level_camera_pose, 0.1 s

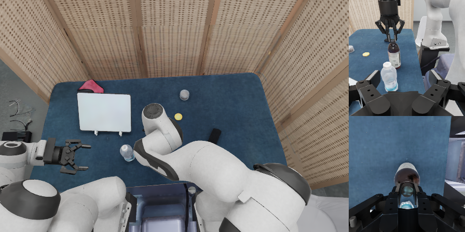R -60 953 342, 0 100 0, 6 0 -100, 21. L -353 889 255, 91 42 6, 7 0 -100, 85. Camera 1149, 2 89 46, 100 -2 0
R485738336500600500506500400021 L412722314591542506507500400085

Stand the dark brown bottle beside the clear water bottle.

R485738336500600499506499400061 L412722314591542506506500400085
